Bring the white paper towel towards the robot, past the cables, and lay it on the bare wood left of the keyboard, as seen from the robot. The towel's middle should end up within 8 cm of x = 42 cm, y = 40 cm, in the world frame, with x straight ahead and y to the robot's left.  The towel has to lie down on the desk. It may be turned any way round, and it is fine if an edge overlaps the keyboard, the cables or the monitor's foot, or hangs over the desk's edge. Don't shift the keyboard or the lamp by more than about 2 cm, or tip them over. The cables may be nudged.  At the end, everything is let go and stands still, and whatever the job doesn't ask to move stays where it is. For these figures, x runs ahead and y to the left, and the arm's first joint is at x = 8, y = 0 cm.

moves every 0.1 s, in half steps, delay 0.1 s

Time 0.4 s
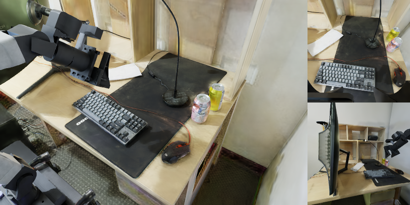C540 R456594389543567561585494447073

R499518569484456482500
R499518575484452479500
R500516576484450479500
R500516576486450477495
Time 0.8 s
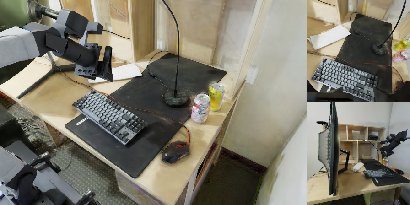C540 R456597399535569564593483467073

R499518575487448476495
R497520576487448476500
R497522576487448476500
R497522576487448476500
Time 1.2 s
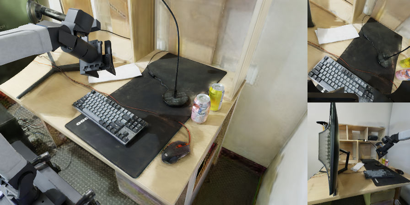C540 R456599409528570566596473488067

R497524576487446476500
R496524575490446476495
R495526576490446476495
R493528575490446476500
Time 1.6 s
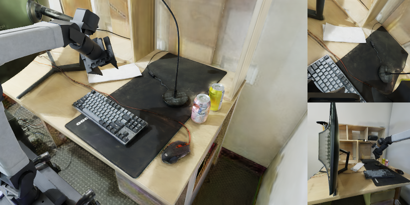C540 R457602422518571568591461516059

R492530576490446476500
R493532575490446476500
R492536574490446476500
R492538571490444476496
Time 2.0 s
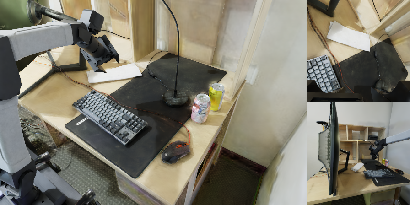C540 R457605433511571569581453536062

R489542568490444476500
R487546567489444477500
R485550564489446477500
R483554565489444477500
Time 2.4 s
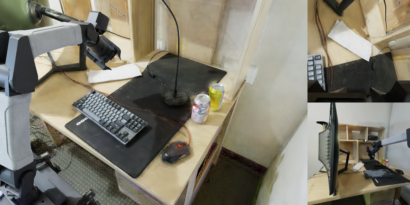C540 R458608445503571570563444554057

R482560561489444477500
R482562561489444477496
R483566559489446477500
R482568561490444479500
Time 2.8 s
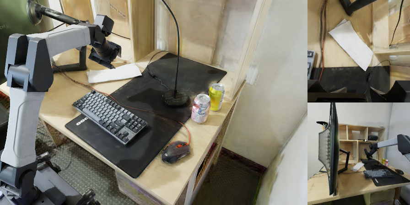C540 R458613458495573569537438569050

R480572559490444479500
R478580557490444479500
R476588555490446479500
R475594545490450482500
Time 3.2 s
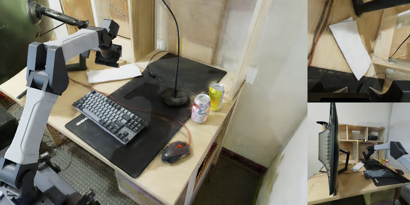C540 R458619468488573567514434574052

R475592534490456484500
R476584521489464489500
R479572513490472493500
R479564507491478494500
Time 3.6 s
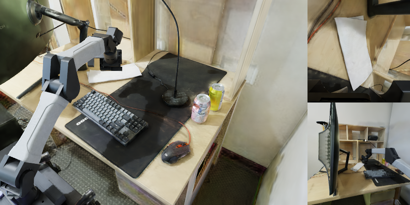C540 R457628476483575564494434575052

R479562501492482497500
R479558501490484499500
R480562503492486500500
R482562499490490501500
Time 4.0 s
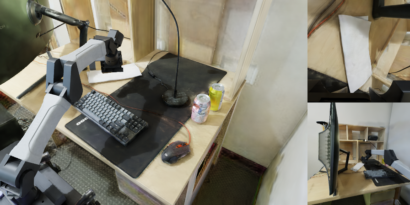C540 R457631478482575564485434574052

R482560493489492503500
R483560494490492504500
R483562497492492503500
R483562497492492503500
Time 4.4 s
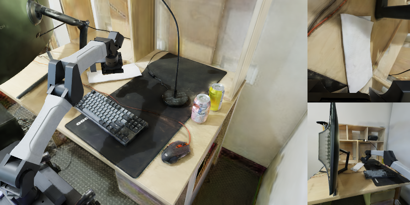C540 R457633478482575563484434574052

R484560496490494504500
R484550496492494503500
R484546496492494503500
R486542497493494504500
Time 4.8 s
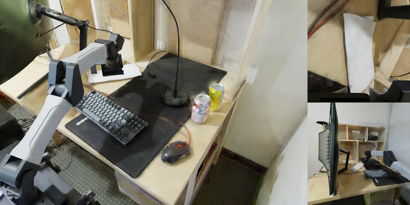C540 R456635478481576562483435574052

R486542497493496504500
R487536496493496504500
R490522496494498503500
R494508497
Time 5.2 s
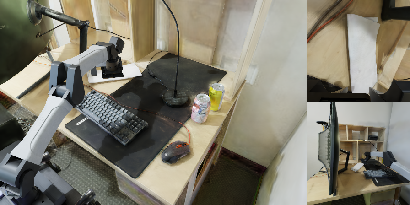C540 R455640478479577560483437575052

R499500496
R501494499
R501494499
R501494499
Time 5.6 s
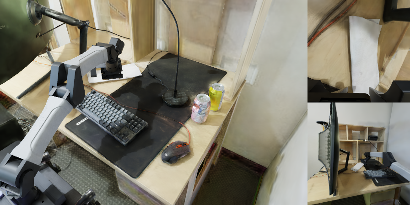C540 R454641478478578559483438576052

R501494499
R503494500
R503494500
R503494500
R503494500
R503494500
R501494501
R501494501
R501494501
R501494501
R501494501
R501494501
R501494501
R501500501503500500483
R503506503504500499483
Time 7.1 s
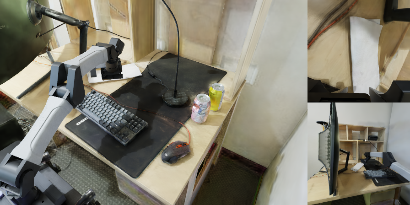C540 R454641478478578559483438576047

R503506503504500499493
R504500510507498499496
R506494514510498499486
R504494513510498499500
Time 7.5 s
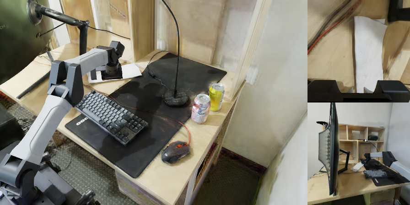C540 R454645478478578559483438576018

R503502508507498499506
R503504506
R503496508507498499500
R503496508507498499500
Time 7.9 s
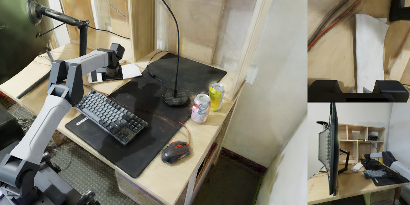C540 R454648478478578559483437576023

R504498507506498500500
R503498506
R503500506
R503508503
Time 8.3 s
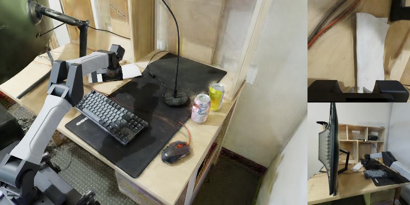C540 R454649478477577560483436575023

R504512501
R503516500
R504514501
R504514501
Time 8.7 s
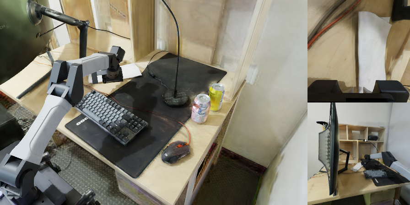C540 R454651478477577560483436575023

R504514501
R500500500500500500500
R500500500
hold
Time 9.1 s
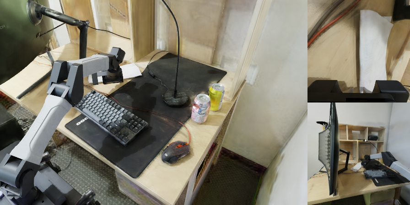C540 R454651479477576561482436574023

hold
R499502504
R497504511500500500500
R496510518
R494534517
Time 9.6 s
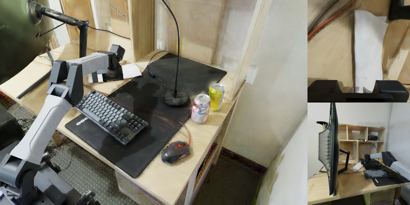C540 R454647481478575563482433572023

R493562510490500504500
R484580504484500504500
R483580494483500506500
R482576487483502506494
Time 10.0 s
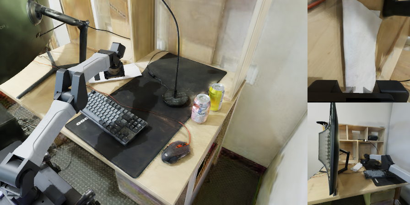C540 R455646486479572566480431569023

R487570487484502504494
R494560492487502504491
R497556492489502503500
R499558490489502503492
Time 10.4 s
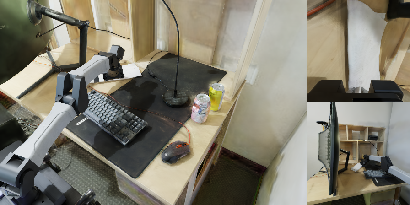C540 R454650485478573564481432571006

R497556489489502503500
R497554489489502503493
R499552490489502503500
R499550490490502501500
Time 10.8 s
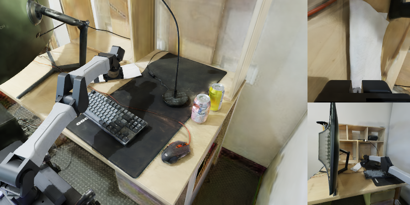C540 R454651485478574564481432571000

R499550490490502501500
R499548490490502501500
R499546487489502503500
R499546487489502503500
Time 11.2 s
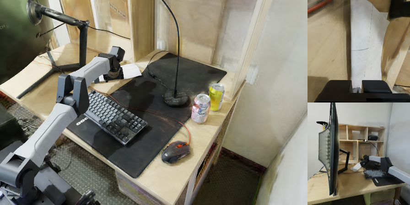C540 R454651485478573564481432571000

R497544489489502503500
R496542487490502504500
R500500500500500500500
hold
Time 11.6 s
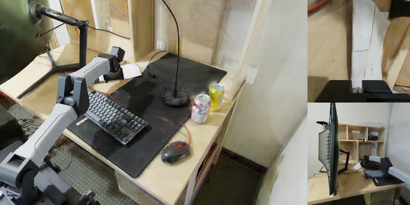C540 R454652486478573564480432571000

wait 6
R500504492496500501500
R500506483494500503500
R500506472493500504500
R501506462492502506500
R497496463490500504500
R494488466490500504500
R496472467486500506514
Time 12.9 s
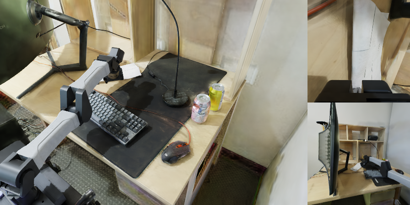C540 R453652485478572566480431570000

R497456469487500507507
R503454463489500506516
R508458460490500504506
R515450465497500503511
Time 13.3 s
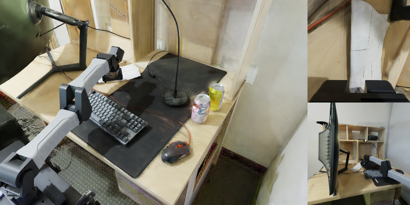C540 R453650482477575562481434572012

R520460466
R518462482
R514466489503498500507
R510466493507496499507
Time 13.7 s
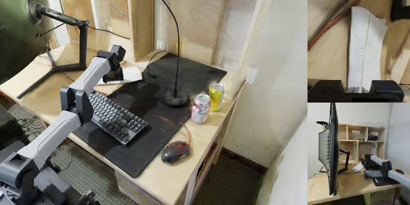C540 R455649477477577559484437576018

R511464494510496499500
R513464493510496499500
R513466496507496499500
R510464499507496499500
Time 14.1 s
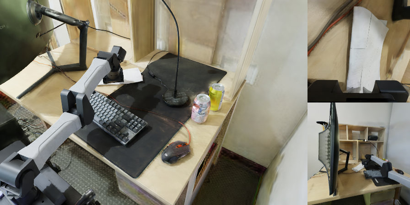C540 R455649475477577559483437576023

R508464503508496500500
R508464503508496500500
R508464503508496500500
R507464504507498499500
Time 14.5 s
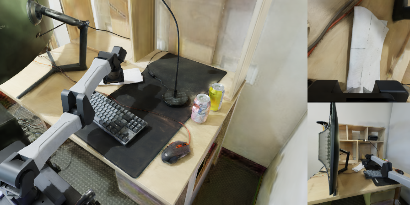C540 R456649475476577559483437576023

R507466504507498499500
R503466506507500499500
R501468507506500497500
R500468506506500497500
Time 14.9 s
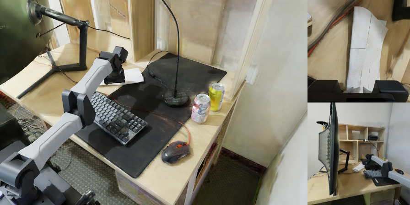C540 R456649474475577559483437576023

R500468506506500497500
R500474506506500497500
R500482506
R499492504
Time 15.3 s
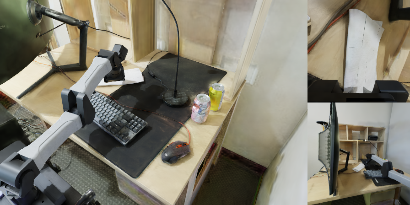C540 R456646475476576560483435574023

R500498503
hold
hold
hold
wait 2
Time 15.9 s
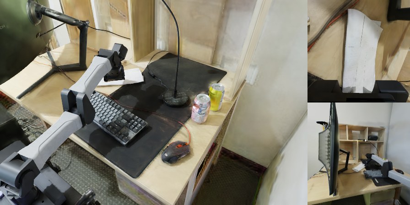C540 R457645475476576561482435574023

hold
R501502501
R504498504
R507496507
R513492510500502500500
R516488510
R521482510500504503500
R525480508
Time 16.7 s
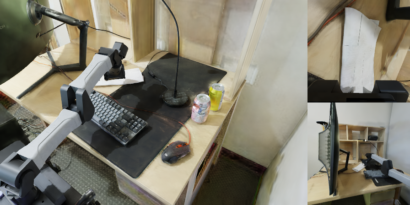C540 R457643476476576560483435574023

R530478504501506504500
R527476501503506503500
R524478496504506504500
R518482490503506506500
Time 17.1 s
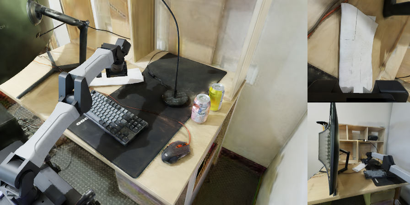C540 R461640476477576561484436575023

R513490479499506507500
R508498469497506508500
R501532453490506513500
R493574439479506518500
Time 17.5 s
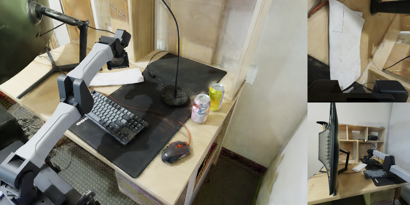C540 R465625476482570570483428567023

R487598431472506523500
R483596429472504523500
R481582431476504521500
R481570436479504518500
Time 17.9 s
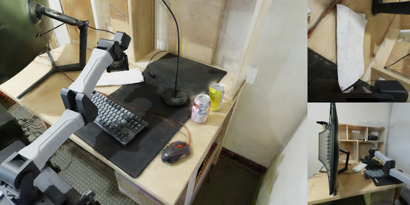C540 R465627469482571569486429569023

R483568443482504518500
R483566452484502516500
R483560460489502514500
R484554470493502510500
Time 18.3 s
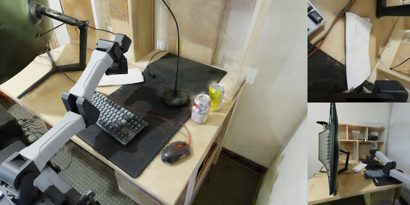C540 R464629463480574564490434574023

R486548477497502508500
R486546480499502507500
R489544483500504506500
R493538484
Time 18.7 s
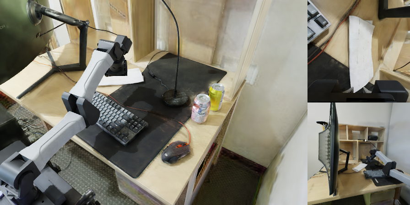C540 R463632462477576561492436576023

R494524489
R496510493507504499500
R497498494510504496500
R497498494510504496500
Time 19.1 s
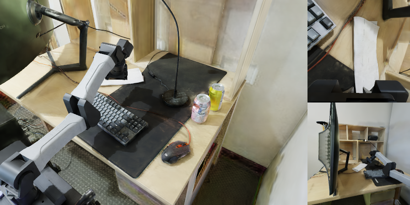C540 R462636461475577559493438578023

R497498494510504496500
R497498494510504496500
R497498494510504496500
R497498494510504496500
R497498494510504496500
R497498494510504496500
R497498494510504496500
R497498494510504496500
R497498494510504496500
R497498494510504496500
R497498494510504496500
R496500493508504497500
R496500493508504497500
R496500493508504497500
R496500493508504497500
R496500493508504497500
R496500493508504497500
R501496501500500500500
R501496504
R506494508
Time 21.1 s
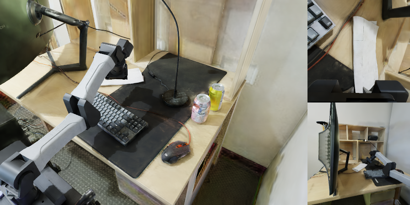C540 R463636461475576560493437577023

R509492514
R511486520
R514472525
R516464530507500496500
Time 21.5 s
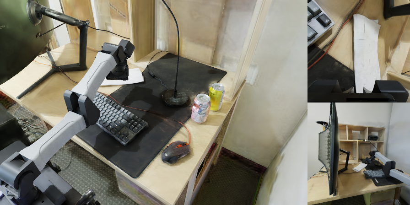C540 R463638463474578557494439579023

R517462531510502496500
R517464531510502496500
R516472527506502497500
R514474523
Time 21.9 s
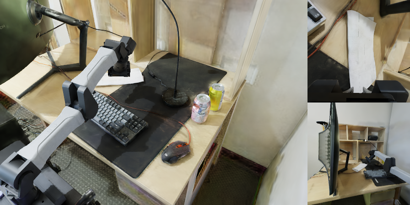C540 R465635467475577558493439579023

R514470520507502496500
R513466518511502494500
R511468514511502494500
R506480503506502497500
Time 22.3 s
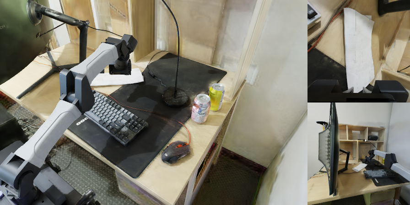C540 R466633469475576560493437577023

R501488493
R496510482
R489548466492502506500
R481578451482504510500
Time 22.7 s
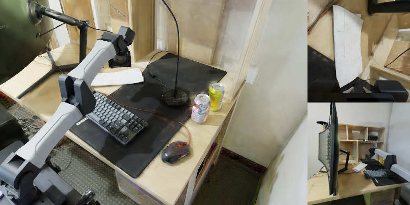C540 R467622471480570569489429569023

R479584442479504513500
R477576441477504511500
R479562442482504510500
R480556443483504509500
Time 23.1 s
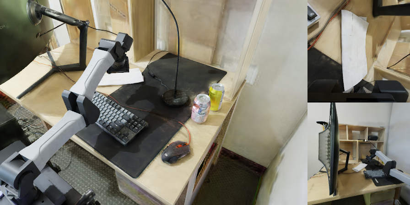C540 R465627466479571567490430571023

R480556446487504507500
R480554446492504506500
R480548449497504503500
R479546451
